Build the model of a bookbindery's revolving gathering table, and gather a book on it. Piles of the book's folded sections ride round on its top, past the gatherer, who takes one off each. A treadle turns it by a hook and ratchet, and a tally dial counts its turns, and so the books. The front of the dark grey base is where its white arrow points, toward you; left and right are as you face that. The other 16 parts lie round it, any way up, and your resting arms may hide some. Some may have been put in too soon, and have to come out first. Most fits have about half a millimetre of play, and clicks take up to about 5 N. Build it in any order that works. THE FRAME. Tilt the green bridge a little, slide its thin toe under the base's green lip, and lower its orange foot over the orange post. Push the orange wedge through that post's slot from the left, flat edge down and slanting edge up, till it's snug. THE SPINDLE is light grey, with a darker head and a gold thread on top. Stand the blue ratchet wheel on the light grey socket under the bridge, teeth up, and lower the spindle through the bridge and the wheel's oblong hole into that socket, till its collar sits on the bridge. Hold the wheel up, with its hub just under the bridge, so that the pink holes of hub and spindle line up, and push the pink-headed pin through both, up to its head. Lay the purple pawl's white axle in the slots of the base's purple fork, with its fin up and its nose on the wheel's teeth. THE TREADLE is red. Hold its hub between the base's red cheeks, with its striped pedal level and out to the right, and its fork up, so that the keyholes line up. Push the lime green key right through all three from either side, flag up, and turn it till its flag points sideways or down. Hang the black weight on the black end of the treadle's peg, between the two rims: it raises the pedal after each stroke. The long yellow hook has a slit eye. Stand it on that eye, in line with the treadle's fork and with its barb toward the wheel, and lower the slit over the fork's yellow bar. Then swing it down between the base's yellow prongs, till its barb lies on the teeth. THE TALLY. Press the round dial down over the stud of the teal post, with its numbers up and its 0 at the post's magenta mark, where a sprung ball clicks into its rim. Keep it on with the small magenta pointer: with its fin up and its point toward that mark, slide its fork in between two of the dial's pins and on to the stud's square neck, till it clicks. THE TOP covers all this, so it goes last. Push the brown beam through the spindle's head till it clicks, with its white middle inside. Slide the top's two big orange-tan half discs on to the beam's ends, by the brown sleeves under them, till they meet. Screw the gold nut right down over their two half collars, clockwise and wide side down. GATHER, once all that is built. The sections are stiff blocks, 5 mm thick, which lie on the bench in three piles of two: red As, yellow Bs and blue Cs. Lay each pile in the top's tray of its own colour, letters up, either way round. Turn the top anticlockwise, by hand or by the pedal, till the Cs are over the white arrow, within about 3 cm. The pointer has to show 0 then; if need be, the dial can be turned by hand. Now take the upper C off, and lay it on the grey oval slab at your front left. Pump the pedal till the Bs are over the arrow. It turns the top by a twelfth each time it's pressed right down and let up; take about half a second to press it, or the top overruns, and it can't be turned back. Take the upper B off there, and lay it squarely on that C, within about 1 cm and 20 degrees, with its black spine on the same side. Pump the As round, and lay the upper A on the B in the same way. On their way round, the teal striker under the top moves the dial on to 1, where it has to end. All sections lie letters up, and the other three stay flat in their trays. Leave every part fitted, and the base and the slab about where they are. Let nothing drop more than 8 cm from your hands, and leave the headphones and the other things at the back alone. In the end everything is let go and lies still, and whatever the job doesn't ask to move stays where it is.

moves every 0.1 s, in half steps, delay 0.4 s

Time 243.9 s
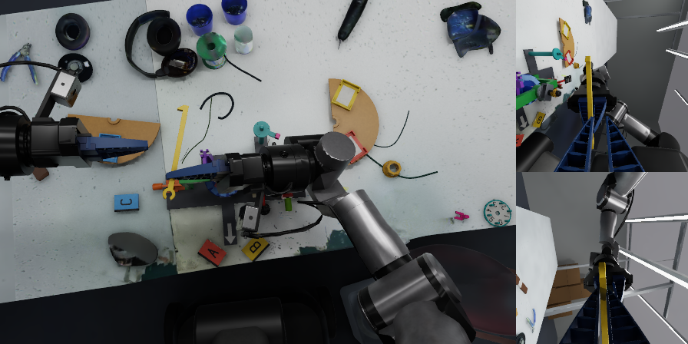C580 R468646274405471487529404502007e561644228 L461641285596526510526404503015e387606218

L448562502510498533500e487482489
L416586502513496547500e481474481
L388598500516498557500e478470476
L364598498517500563500e478466476
L348588497517502565500e478462474
L338572494515502563500e480462474
L342552492514504559500e484466475
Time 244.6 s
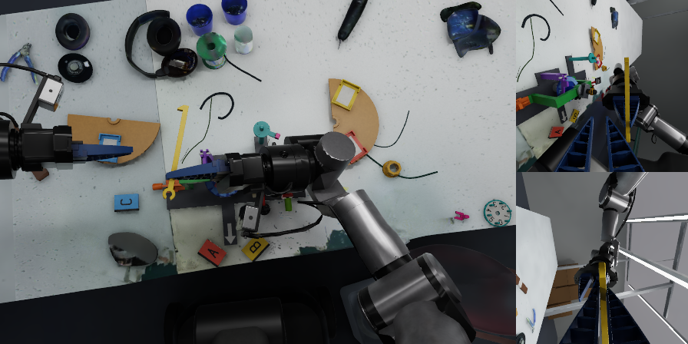C580 R468646274405472487529404502007e561644228 L448655285585550514551414496015e384602215

L360534490510506551500e488470479
L392520492507506539500e491478483
L434510495504504524500e495486490
L476502498501500508500e498494496
L496502498
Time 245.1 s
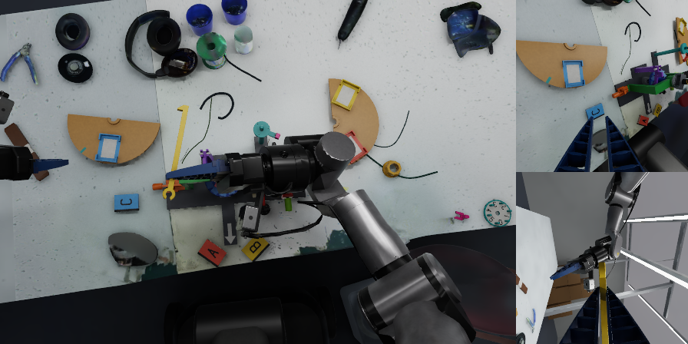C580 R468646274405472487529404502007e561644228 L408674284546586522589457484015e379594209

hold
hold
hold
R502504500502500498494e504498500
R508512503510502495494e512498501
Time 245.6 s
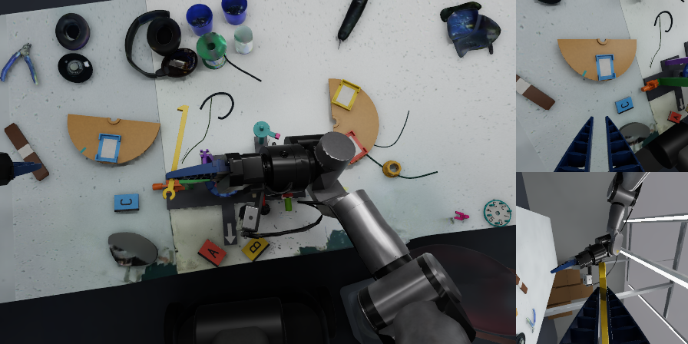C580 R468646274405472487529404502007e562643228 L396676284534591524594470481015e378591207

R518524503523506488494e524494502
R526534504533508482494e536492499
R534544500543508481494e542490499
R542552501552506478494e548486500
R550558502556504474494e554482498
R558560502562502472494e561478494
R564562499566500471494e563476493
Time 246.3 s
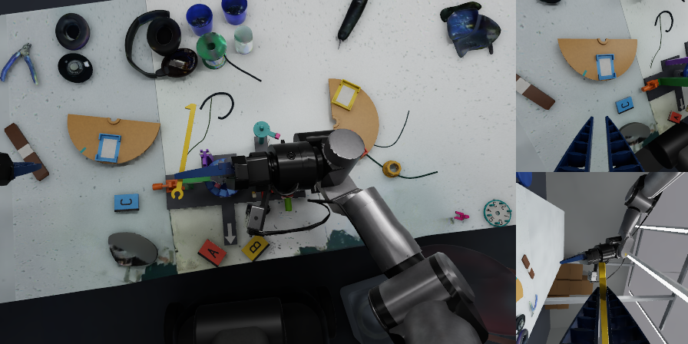C580 R472652275402483487519404480007e567642228 L396676283534591524594470482015e378591207

R568562497566496471494e563472491
R573560495566490471494e561468492
R574558497564488471494e557466492
R574552497560486470494e555466490
R571546493556482472494e549466490
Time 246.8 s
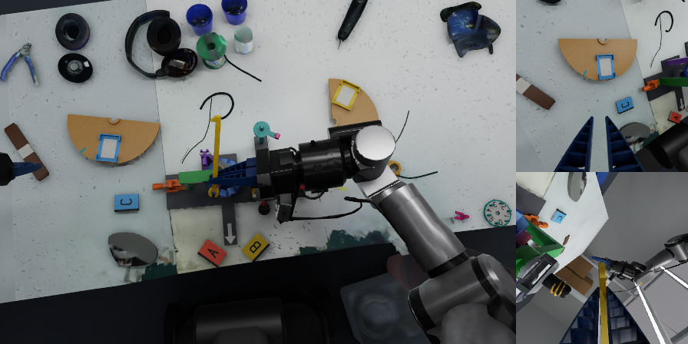C580 R483665276401511488500425434007e579638228 L396676283534591524594470482015e378591207

R567538493550480476494e543466491
R559532494542482479494e537470493
R549524494533486484494e529474492
R537518493523488488494e521480493
R525512494511492491494e512488497
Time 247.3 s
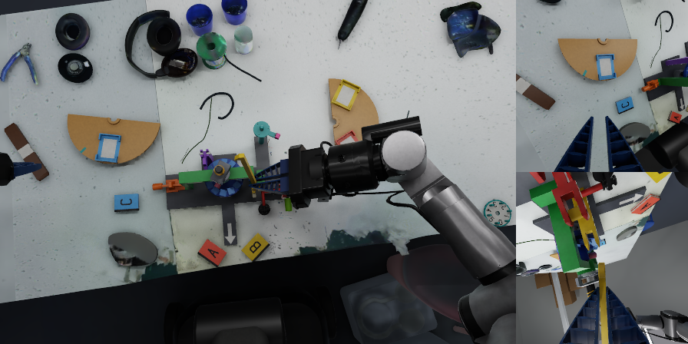C580 R503680275410544493499481402007e593629226 L396676283534591524594470482015e378591207

R510504499e504496498
R504502498
hold
hold
hold
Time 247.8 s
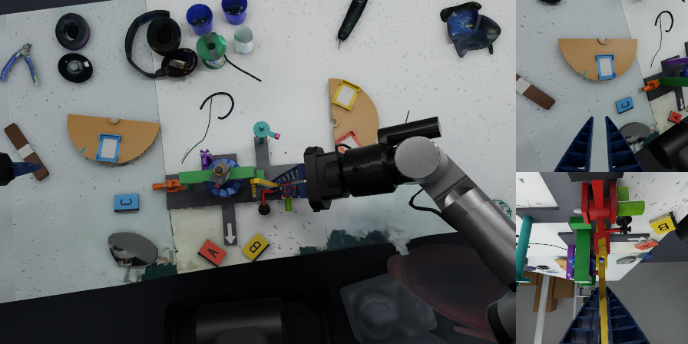C580 R512685275417555495509503400007e599624225 L396676283534591524594470482015e378591207

R500504498502500500494
R500508498
R500510496502500500494
R502510496504500500494
R502510498
R502510498
R502510500
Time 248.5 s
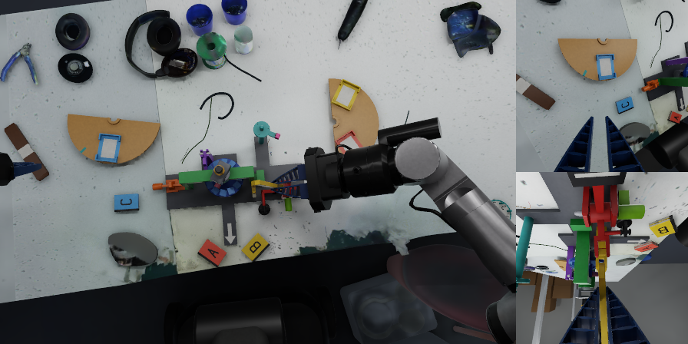C580 R512685274417556495509505401007e599624224 L396676283534591524594470482015e378591207

R502510500
R502510498
R504508498
R504508498
R502510500
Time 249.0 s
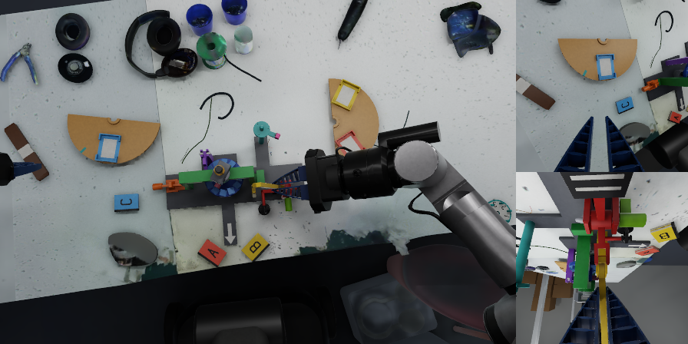C580 R513688274417556496509507401007e599625224 L396676283534591524594470482015e378591207

R502510500
R500506498
hold
hold
hold
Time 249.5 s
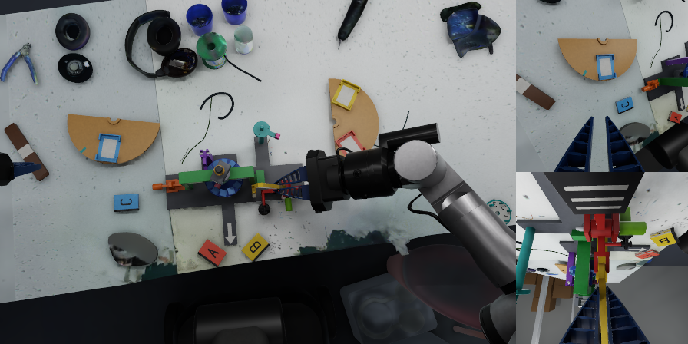C580 R514690275417556496509507401007e598626224 L396676283534591524594470482015e378591207

hold
R496502500499500484494
R494506500500502468494
R492506497505500462494
R492506497505500460494
R494506498505500460494
R494506498505498462494
R494508498505498462494
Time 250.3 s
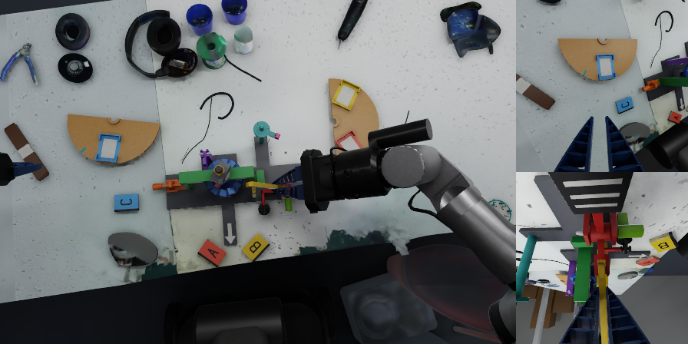C580 R513691275426567497507504400008e599622227 L396676283534591524594470482015e378591207

R492506497505500464494
R494504498502498478494
R494504498501498480494
R498506502502502472494
R496506500502500476494
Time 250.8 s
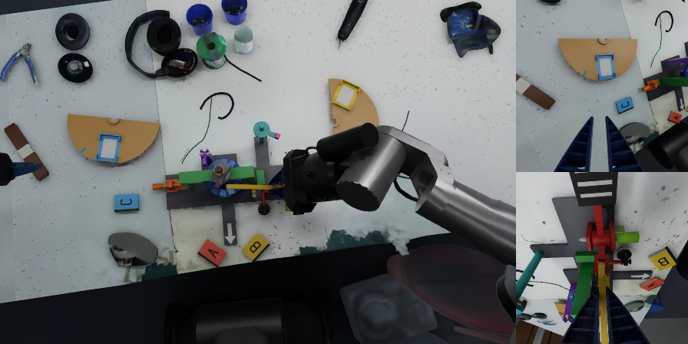C580 R511694275454589501506505400008e596616237 L396676283534591524594470482015e378591207

R496506500502500476494
R498508502502502472494
R496506500502500476494
R496506500502500476494
R498508502502502472494
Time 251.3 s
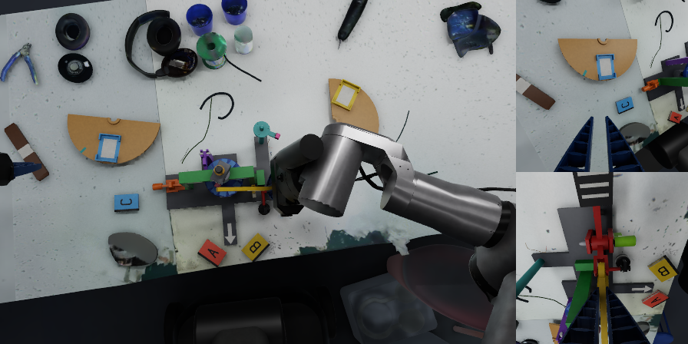C580 R511695275474597503506504400008e587616244 L396676283534591524594470482015e378591207

R498506502502500476494
R498506500502500476494
R500508502502502472494
R498506502502502476494
R498504502501502488494
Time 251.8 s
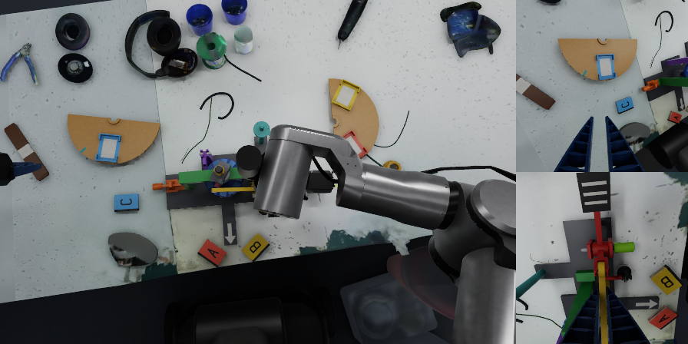C580 R510697275498600504505505400008e574617251 L396676283534591524594470482015e378591207

hold
hold
hold
hold
R500500500500500500514
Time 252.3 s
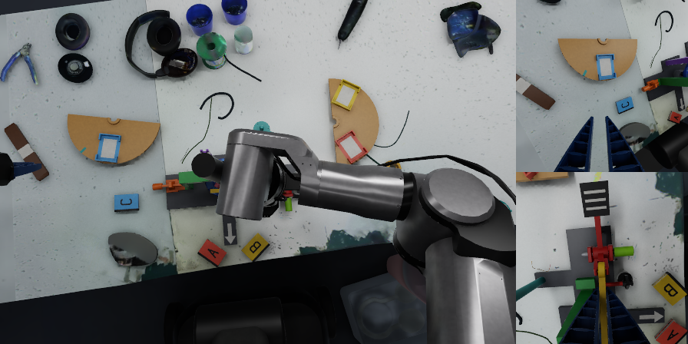C580 R510698275515599505504505400008e562617255 L396676283534591524594470482015e378591207

R500500500500500500508
hold
hold
hold
hold
hold
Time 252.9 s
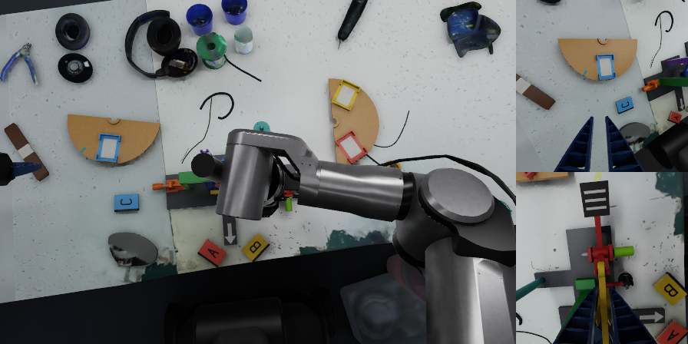C580 R510698275515599505504505400016e562617255 L396676283534591524594470482015e378591207

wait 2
R498488500
R496476498
R494470500
R498478502e503472514
R498476502e503466516
R500472506
R498470504
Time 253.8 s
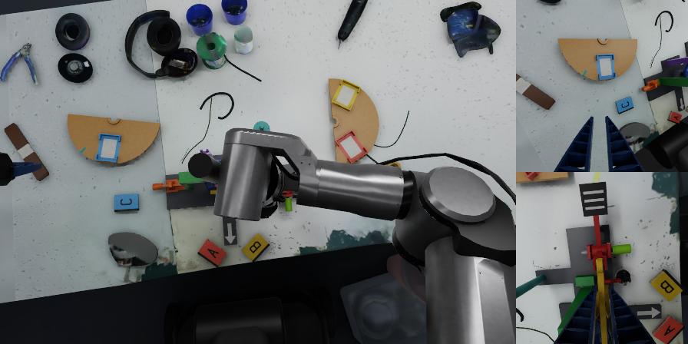C580 R509696274515599505504504400015e562616255 L396676283534591524594470482015e378591207

R500478502
R502488502e503478508
R502496502e503482508
R504498504
hold
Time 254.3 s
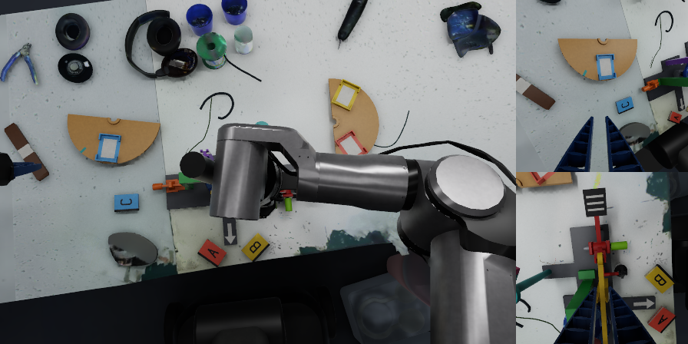C580 R508690274515599505504504400015e562611258 L396676283534591524594470482015e378591207

hold
R516504507500502502500e516500497
R552514524496508504500e547500489
R605526544490516505500e586498476
R656532560489524507500e615492462
R696530563495528508500e628484445
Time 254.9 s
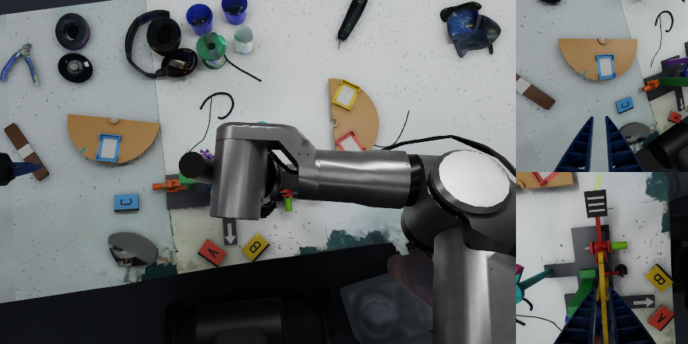C580 R509689275514599505504505400015e564608258 L396676283534591524594470482015e378591207

R719520554500528504500e625474435
R718506542504524500500e607466434
R684496530508518499500e580466442
R619494513506512496500e549476461
R550498500500506498500e517490485
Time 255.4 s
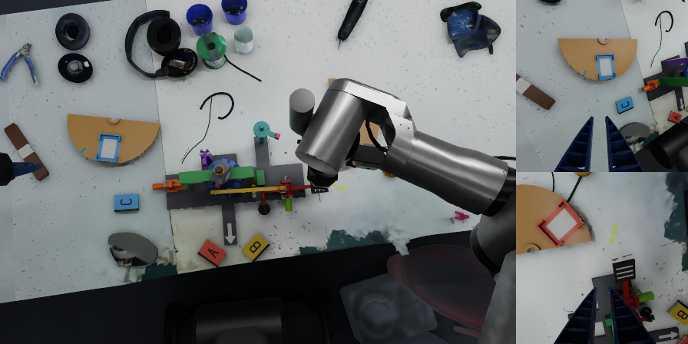C580 R542694288508600499490500401015e585606251 L396676283534591524594470482015e378591207

R510500499
hold
hold
hold
hold
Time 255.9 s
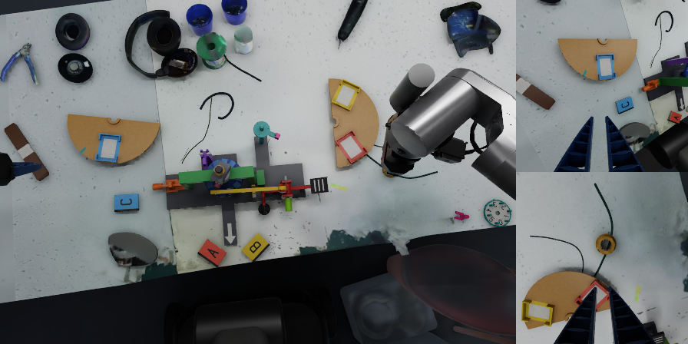C580 R574694293508600502479503402015e601600240 L396676283534591524594470482015e378591207

R517508493e507502492
R562530478496504500500e518504477
R626554455492510497500e533506458
R684564431490516493500e542504441
R719560408491516487500e545498433
R735544391493514481500e543490431
R725522386493512479500e537484437
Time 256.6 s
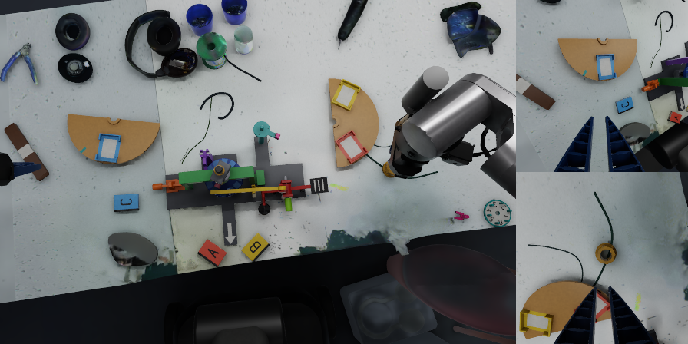C580 R581697291508600500479502402015e603600237 L396676283534591524594470482015e378591207

R688504399493510481500e526484452
R619496433497506486500e516488471
R548496469498502494500e507494486
R511500491
hold
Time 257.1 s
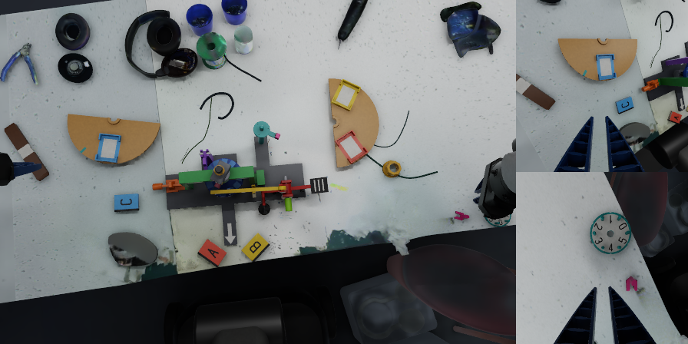C580 R634708269519598494470500405015e613599223 L396676283534591524594470482015e378591207

R498502496
R498502496
R498502496
hold
hold
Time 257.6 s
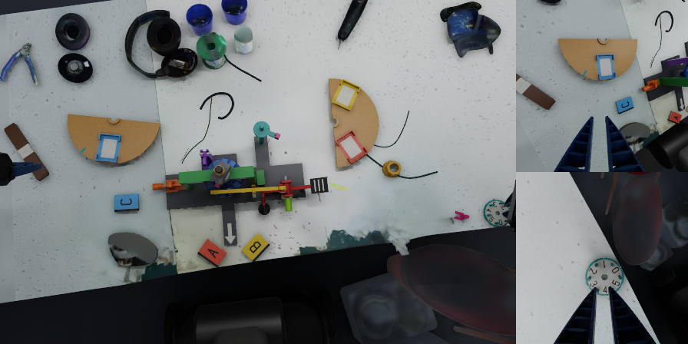C580 R645707263523597493468501405015e614597220 L396676283534591524594470482015e378591207

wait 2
R500500500500500500540
R500500500500500500540
R500500500500500500540
R500500500500500500524
R500500500500500500511
hold
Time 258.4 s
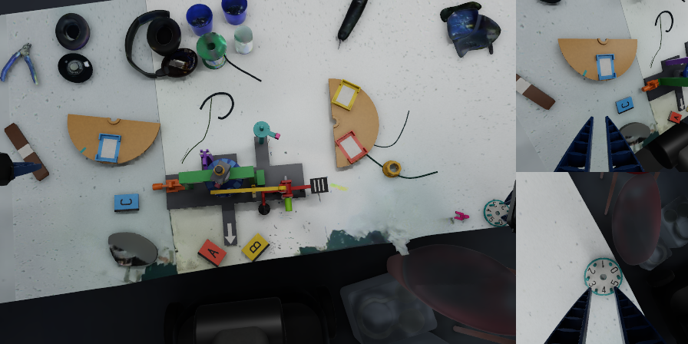C580 R644707263523597493468500405039e614597220 L396676283534591524594470482015e378591207

hold
hold
hold
hold
hold
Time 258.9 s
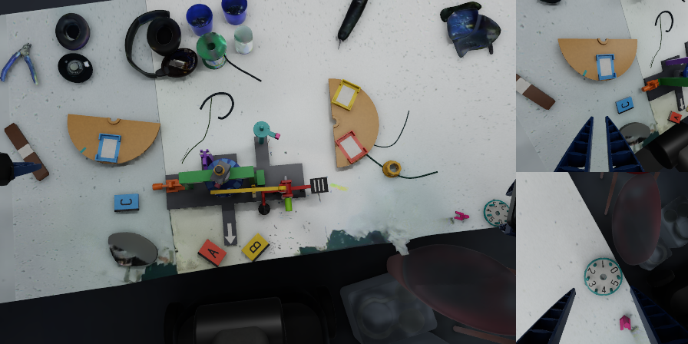C580 R644707263523597493468500405072e614597220 L396676283534591524594470482015e378591207

R502508500
R502514500
R502516500
R504514500
R504514502502500502500
R502508502
R502506502
R502508500
R502510502
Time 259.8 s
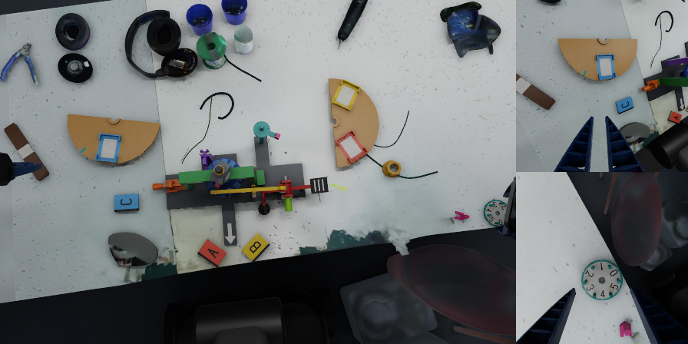C580 R645710262523597492468500405072e614600220 L396676283534591524594470482015e378591207

R502510500
R502510502
R502510502
R502508504
R502508504
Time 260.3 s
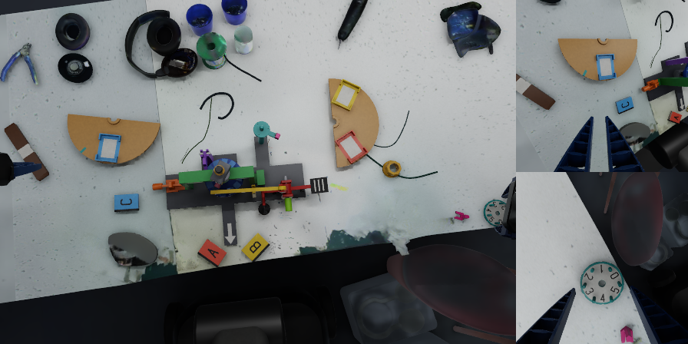C580 R645712262522597493468500405072e613602220 L396676283534591524594470482015e378591207

R502508504
R502508504
R504508504
R504508504
R502504504
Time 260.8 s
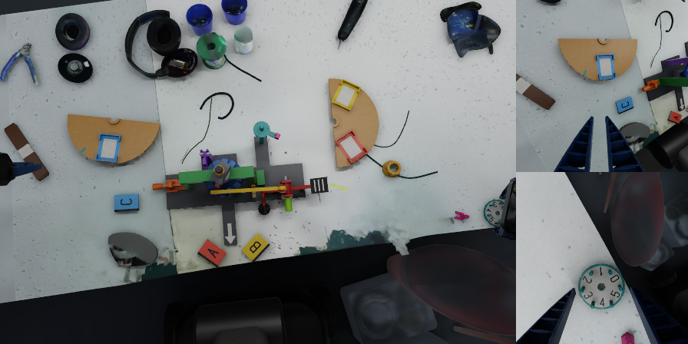C580 R646715262522597492468500405072e612604221 L396676283534591524594470482015e378591207

R500500506
R500500506
R500500504
hold
hold
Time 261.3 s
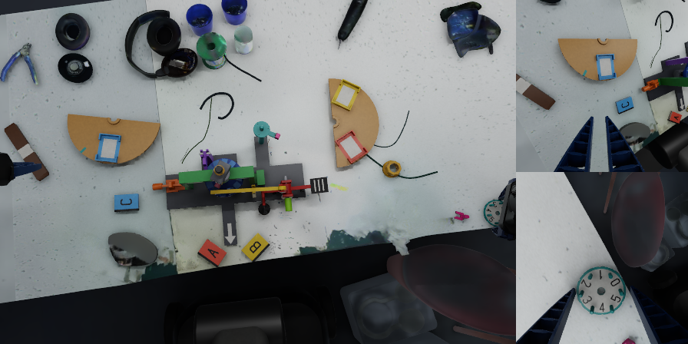C580 R646717262522597492468500405072e611606221 L396676283534591524594470482015e378591207

hold
R500500502500500500480
R500500502500500500480
R500500500500500500489
R500500498500500500489
R500500498500500500489
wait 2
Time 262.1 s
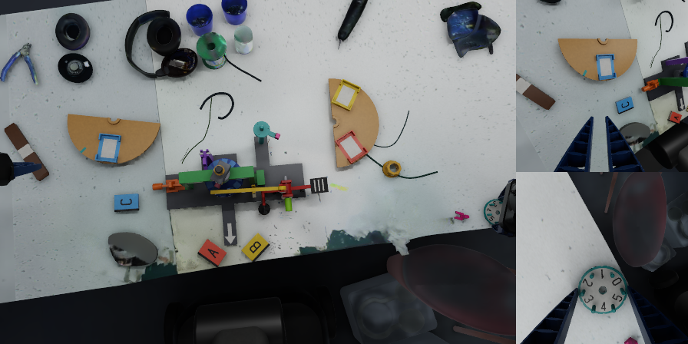C580 R646717262522597493468500405063e611606222 L396676283534591524594470482015e378591207

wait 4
R500488500
R500476500
R502480500
R502480500
R500476500
R502480500
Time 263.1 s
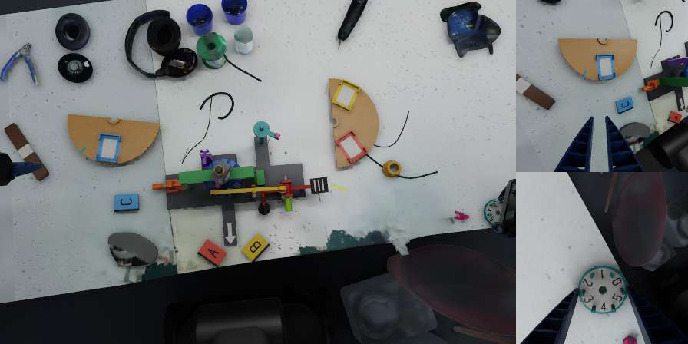C580 R646716262522597493468501405063e612605221 L396676283534591524594470482015e378591207

R500492500
hold
hold
hold
R481502511500498504490e498504506
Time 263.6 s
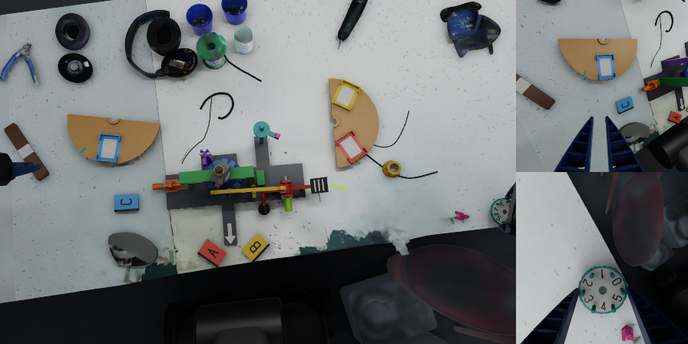C580 R646710262522597493468501405063e614600220 L396676283534591524594470482015e378591207

R435506543501490510490e489510519
R367506589503478516490e475520540
R310496626503466518490e461524561
R270472650507458519490e446522578
R248440660511450517490e435512589
R246410652513444511490e425500593
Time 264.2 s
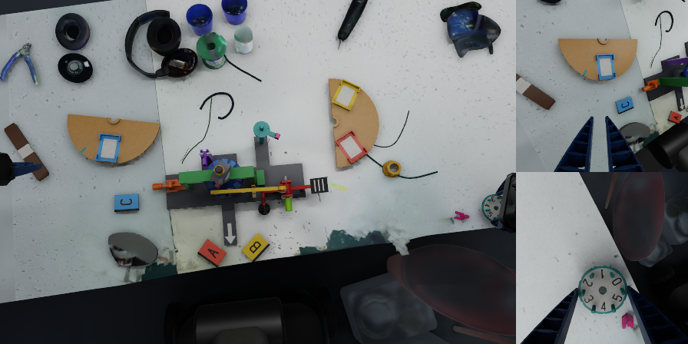C580 R638711267519598494472499404063e612601223 L396676283534591524594470482015e378591207

R257388637518446505490e417486590
R281376612522450500490e418474580
R317378585522456496490e425468567
R363398558519466493490e438470550
R417434534512480495490e460480529
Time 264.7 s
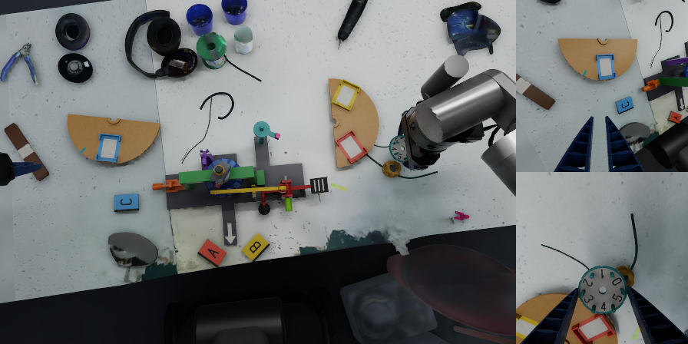C580 R587701298508600502508501400063e599605240 L396676283534591524594470482015e378591207

R465472513504490498490e483492513
R492494503
hold
R496498502
R496498502
